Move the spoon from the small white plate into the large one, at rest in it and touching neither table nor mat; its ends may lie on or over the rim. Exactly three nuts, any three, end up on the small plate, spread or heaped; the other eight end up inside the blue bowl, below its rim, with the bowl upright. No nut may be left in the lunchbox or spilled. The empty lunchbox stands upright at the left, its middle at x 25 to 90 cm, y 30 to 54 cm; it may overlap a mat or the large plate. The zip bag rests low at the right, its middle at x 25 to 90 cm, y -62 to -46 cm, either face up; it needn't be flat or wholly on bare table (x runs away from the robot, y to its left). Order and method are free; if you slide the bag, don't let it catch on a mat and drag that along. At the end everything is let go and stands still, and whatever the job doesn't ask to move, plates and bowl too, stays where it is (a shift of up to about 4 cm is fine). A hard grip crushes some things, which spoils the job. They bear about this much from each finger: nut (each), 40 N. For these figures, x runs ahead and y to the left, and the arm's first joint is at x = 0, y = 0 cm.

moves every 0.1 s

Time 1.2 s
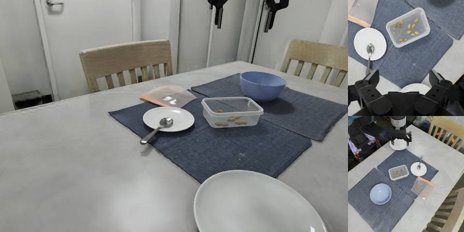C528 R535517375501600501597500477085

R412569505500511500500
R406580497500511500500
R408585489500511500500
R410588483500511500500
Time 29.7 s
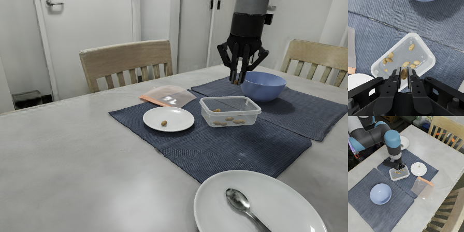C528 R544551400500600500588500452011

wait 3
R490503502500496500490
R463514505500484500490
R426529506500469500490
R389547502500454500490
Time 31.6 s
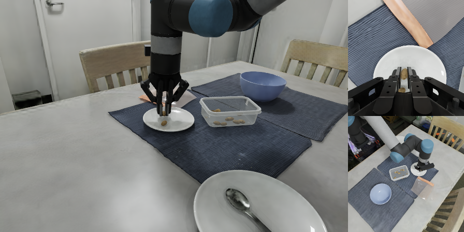C528 R496575395500600500598500520011

hold
hold
hold
R501500500500501500525
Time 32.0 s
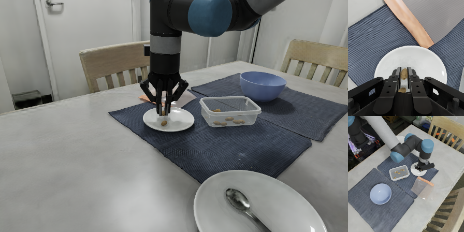C528 R496575395500600500598500520011

R501500500500501500525
R501500500500501500525
R501500500500500500525
R501500500500500500521
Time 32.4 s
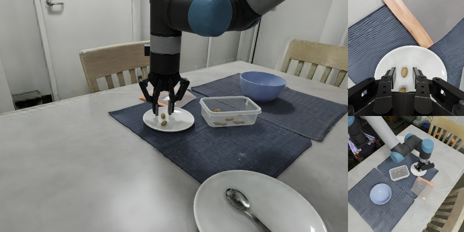C528 R496575395500600500598500520030

R501500500500500500506
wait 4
R510492503500499500500
R537475509500496500500
R573454512500492500500
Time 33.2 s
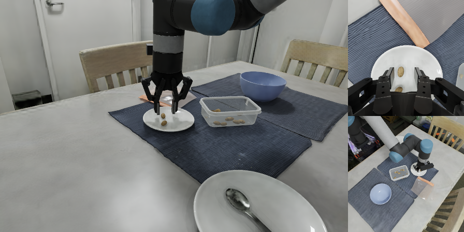C528 R499573396500600500598500521036

R608436511500488500500
R594445507500489500500
R606443500500488500500
R602450492500488500500
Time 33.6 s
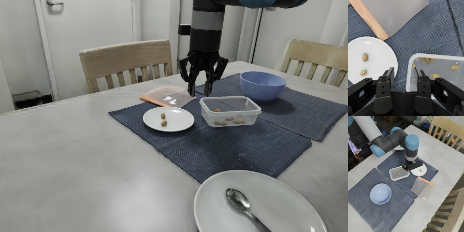C528 R523559399500600500595500530036

R589458489500490500500
R565471489500493500500
R540482492500496500500
R521491495
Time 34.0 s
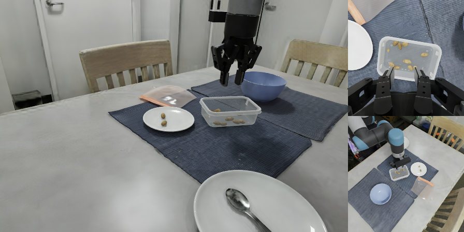C528 R541551397500600500593500536036

R510495497
R505497498
R502498499
hold
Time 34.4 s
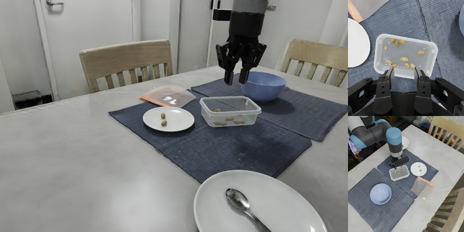C528 R543550396500600500593500537036

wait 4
R498517502
R497553504
R498589503
R499598501
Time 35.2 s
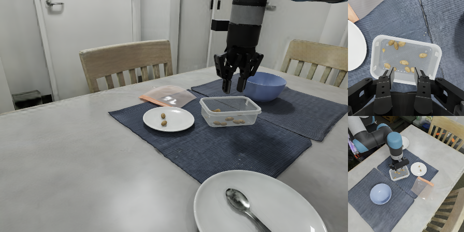C528 R542560397500600500593500537036

R500580499
R501554497
R501532497
R501517498
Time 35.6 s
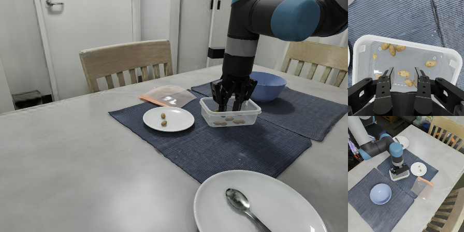C528 R542574397500600500593500537036

R500510498
R500507499
R500505499
R500503499
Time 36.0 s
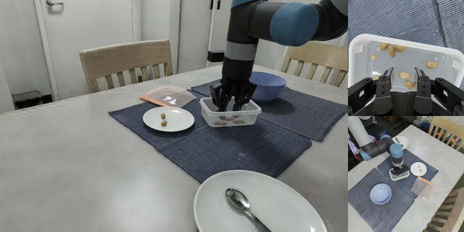C528 R542576397500600500593500537036

hold
hold
hold
hold
hold
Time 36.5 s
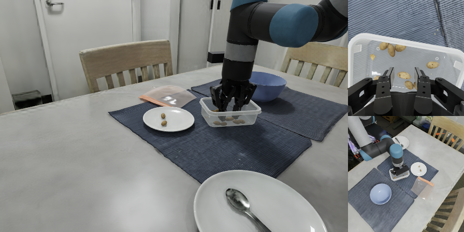C528 R542577396500600500593500537036

R500499500500500500464
R500499500500500500464
R500499500500500500464
hold
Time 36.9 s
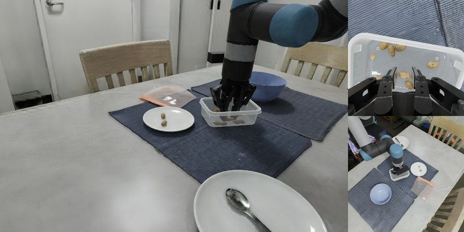C528 R542577396500600500593500537024

R500498500500499501473
R500499500500499501478
R500499500500500501478
R500499501500500500478
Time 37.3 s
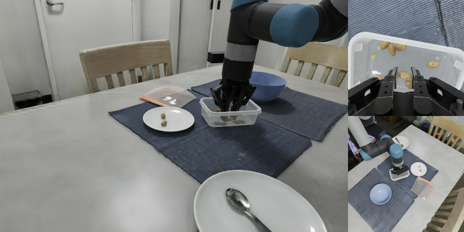C528 R542577396500600499593500537022

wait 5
R497491502
R491469503
R484440503
R479413500
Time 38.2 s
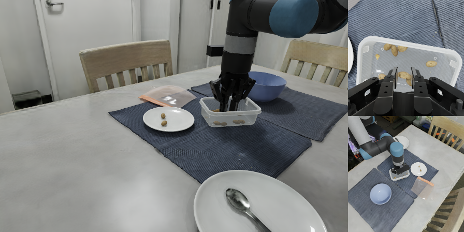C528 R541570397500600500593500537022

R478400496
R482410494
R487435493
R492459495
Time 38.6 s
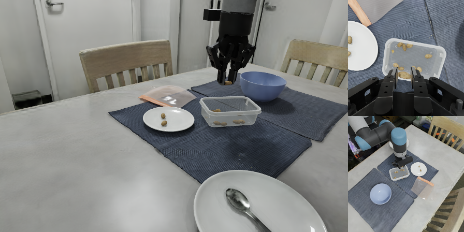C528 R536549397500600500593500537022

R495479496
R497490497
R498495498
R499498499
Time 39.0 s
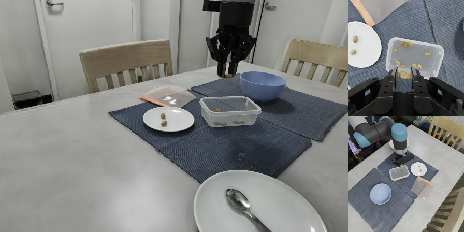C528 R536545396500600500593500537022

hold
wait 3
R498502500500498500490
R492507501500492500490
R483515501500484500490
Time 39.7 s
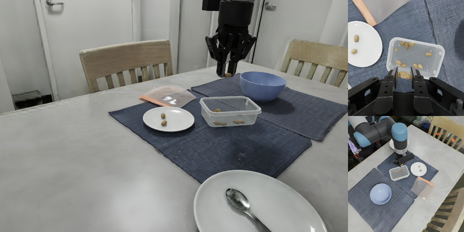C528 R535545396500600500592500539022

R473524502500474500490
R464534502500465500490
R456543500500457500490
R450550499500451500490
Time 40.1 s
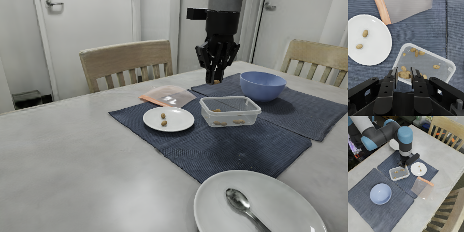C528 R527552396500600500579500562022

R446555496500448500490
R446557494500447500490
R448556491500449500490
R453553490500454500490
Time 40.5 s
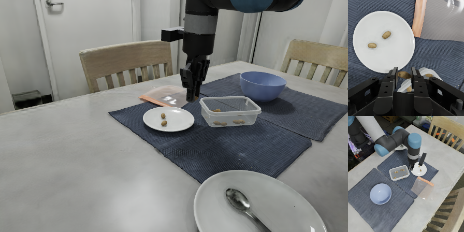C528 R515562395500600500550500587022

R461546490500461500490
R471536492500471500490
R481526494499481500490
R489517496499489500490
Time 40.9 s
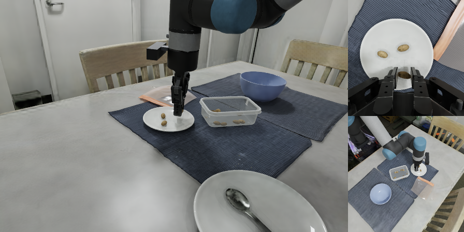C528 R506572393500600500520500598022

R495511498499494500490
R498508499500497500490
R499506499
R500505500
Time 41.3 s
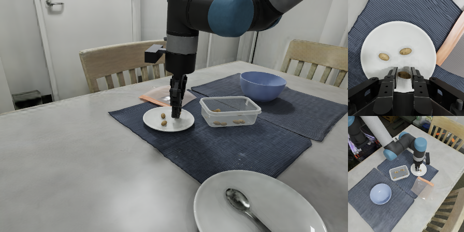C528 R505573393499600500516500599022

R501505499
R501504499
R501503499
R501502499
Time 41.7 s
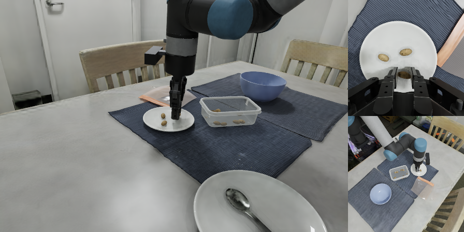C528 R505574393499600500516500599022

hold
hold
hold
hold
R500499500500500500514
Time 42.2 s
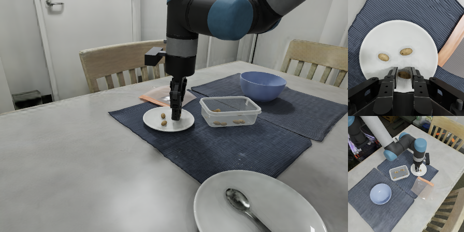C528 R505575392500600500516500599022

R500499500500500500514
R500499500500500500514
R500499500500500500514
R500499500500500500514
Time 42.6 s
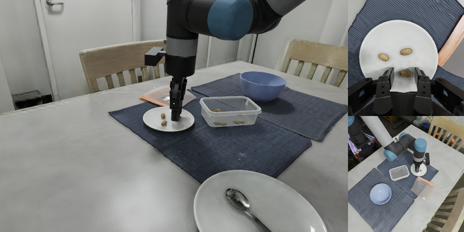C528 R505575392500600500516500599036

hold
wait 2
R502497500500500498500
R509493498500498493500
R520485495500496486500
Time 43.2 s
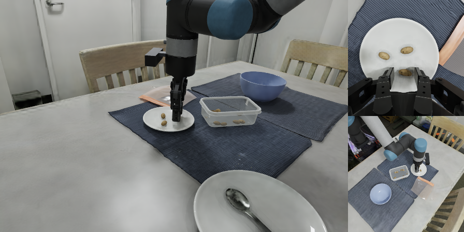C528 R506575392502600500516500599036

R532474492500493479500
R543461489500489472500
R552448487501486466500
R558435487501482462500
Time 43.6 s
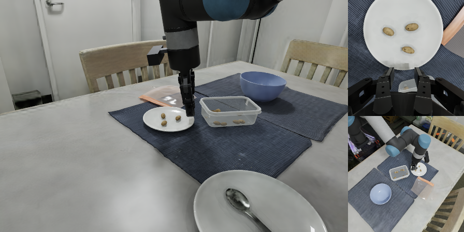C528 R516568389524597501508498600036

R560425488501480460500
R557419490500479461500
R551419492500480464500
R541427495500482469500
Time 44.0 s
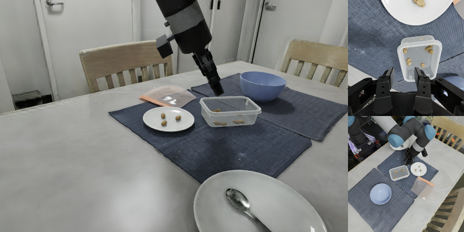C528 R530550386553584507490498600036

R529442497500486477500
R518460499500490485500
R509475500500494492500
R504486501500497496500
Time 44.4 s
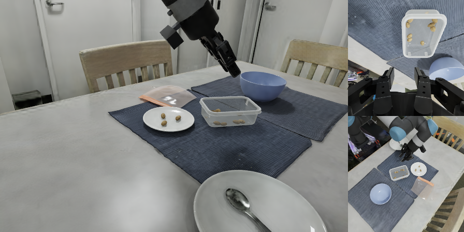C528 R536540385565575512481500598036

R501492501
R500495501
R499496501
R499497501
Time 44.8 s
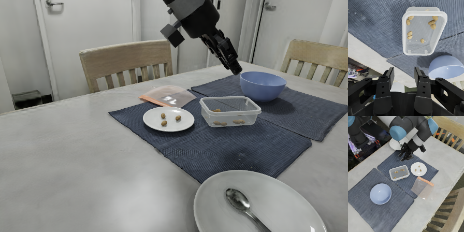C528 R536538385566574513480501598036

R499497501
hold
hold
hold
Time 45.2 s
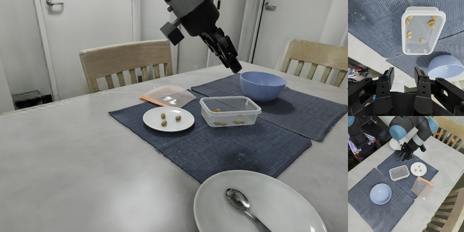C528 R536538386566574513480500598036

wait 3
R501511501
R504537503
R509569504
R515597503
R520608500
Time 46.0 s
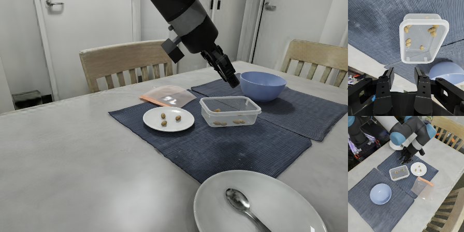C528 R537550387565575514480500598036

R521596498
R517570497
R512545497
R508527497
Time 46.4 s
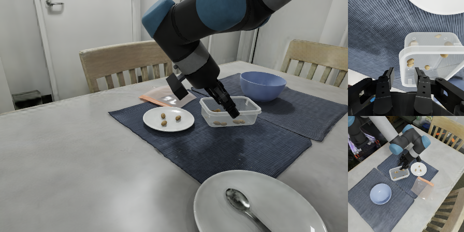C528 R541568386565575514480499598036

R506516498
R504510498
R504507499
R503506499
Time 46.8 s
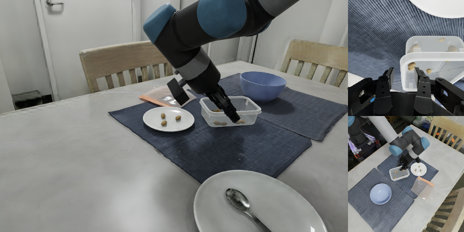C528 R541570386565575513480500598036

R502504499
R501502500
hold
hold
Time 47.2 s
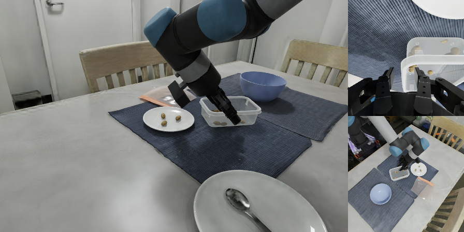C528 R542571386566574513480500598036

hold
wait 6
R499499500501500500464
R500499500501500500464
R500499500500500500464
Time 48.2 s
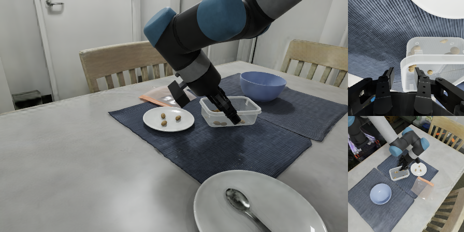C528 R542571386566574513480500598031

hold
R500499500500500500473
R500499500500500500488
R500500500500500500495
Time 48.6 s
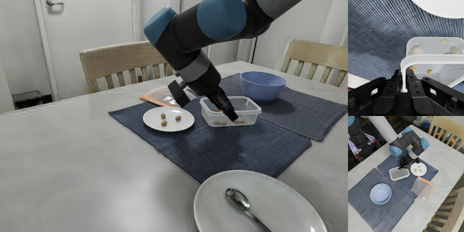C528 R542571386566574513480500598005

R500500500500500500495
R499489501500500500495
R496460503
R495422504
R497388503
R500372499
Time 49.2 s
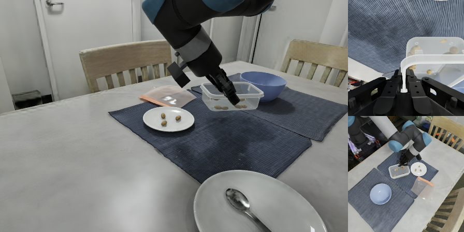C528 R541556387566574513480500598005

R502397498
R504417496
R503448496
R502469497
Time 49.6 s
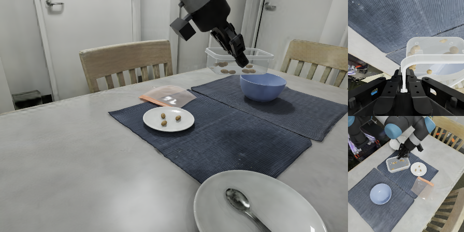C528 R542534386566574513480500598005

R501483498
R500492499
R500496500
hold
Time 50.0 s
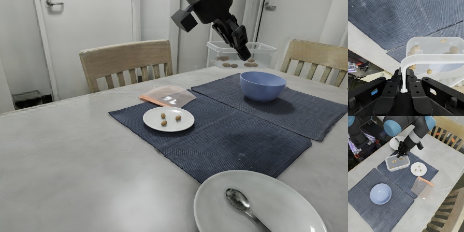C528 R542531386566574513480500598005

hold
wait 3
R501502502499501501495
R503504507496505504495
R506508515491510508495
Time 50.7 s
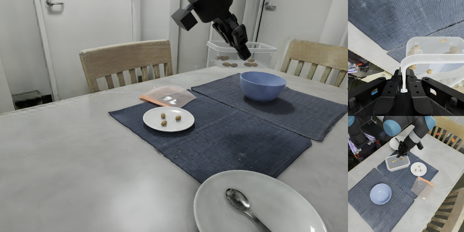C528 R542531386565575513481500598005

R510511525486517513495
R513514536482523519496
R516514547478528524496
R518511557477532530496
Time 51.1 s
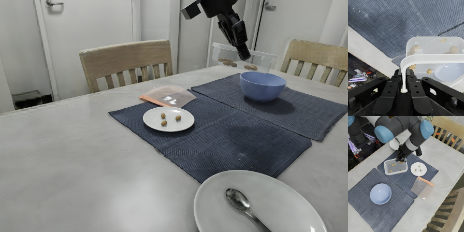C528 R545533394554584490498513599005

R519506568477535535496
R521499577479537538496
R523492585482537540496
R527485589485536541496
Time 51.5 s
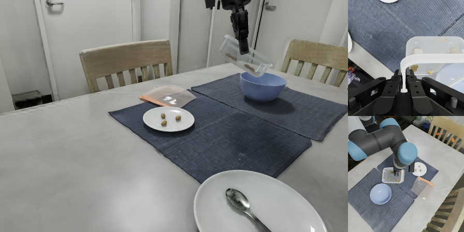C528 R549533411519591463520533592005

R530480589489533539496
R531478583492529536496
R530479572495524530496
R525484555497518522496
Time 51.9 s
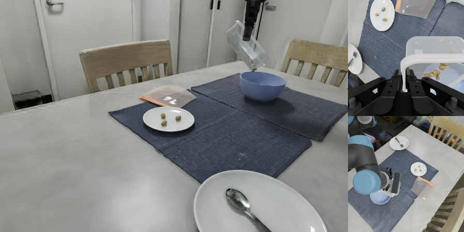C528 R555528429484589457529546584005

R518491537499512514496
R511496522499507508496
R507501511499504504496
R504503505
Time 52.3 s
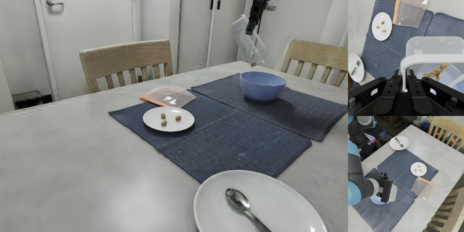C528 R559524438470586458532550580005

R502504502
R502504501
R501504501
R501503500
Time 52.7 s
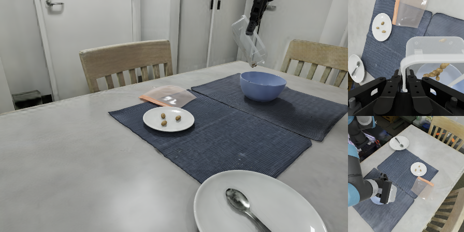C528 R559525438469585458532551580005

R501502500
hold
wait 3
R500500500500499500496
R502503500499498502496
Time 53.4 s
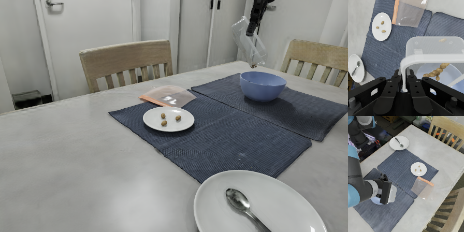C528 R559525438469585457532551580005

R505506500497495504496
R510510499494493507496
R514514499492490510496
R518517499490489514496
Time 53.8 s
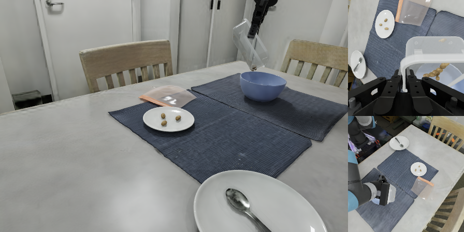C528 R561527438468583454527555579005

R521519499488487518496
R524520499487486521496
R527521499486486525496
R529520499485487529496
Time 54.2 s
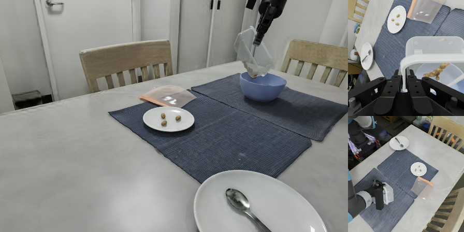C528 R566532438462572442509566575005

R531519499486488532496
R532518500486491535496
R532516502487493537496
R532514504489496538496
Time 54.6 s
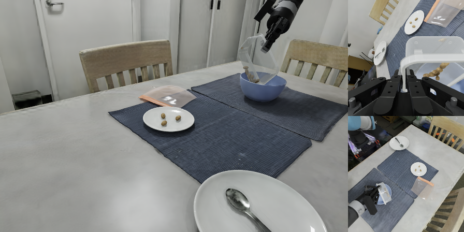C528 R575537437451549428479573565005

R532512505490499539496
R532510507492502539496
R532509508493504538496
R531507510495507536496
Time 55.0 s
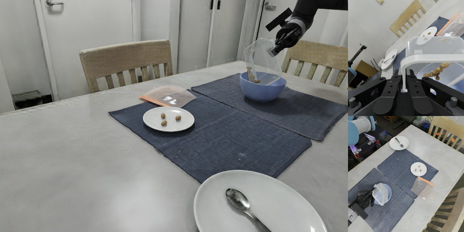C528 R582539439438525425456567559005

R529506511496508533496
R527505511497509530496
R524505511498510526496
R521504510499509522496
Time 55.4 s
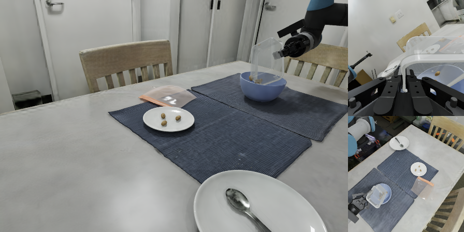C528 R589541441429506429444556561005

R517503508499508518496
R512503506500506513496
R508502504500504508496
R504502503500503504496
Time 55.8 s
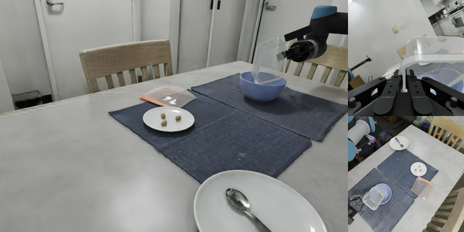C528 R592541443426497433441549564005

R502501502
hold
hold
hold
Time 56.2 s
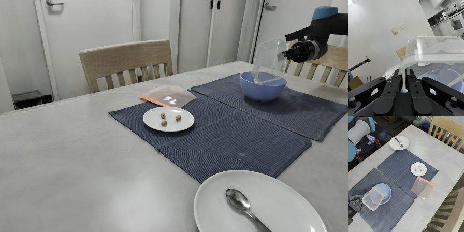C528 R593541443425496434441548565005

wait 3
R490492494503494498496
R466470480511481490496
R435442461524464479496
R409412445538451468496
R421422453535458472496
